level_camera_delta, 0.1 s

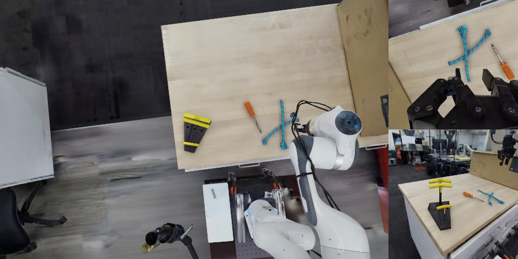R 468 973 65, 13 99 0, -98 13 17, 44. Camera 1271, 0 100 7, 100 0 0

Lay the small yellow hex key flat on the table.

R472498537500502501501
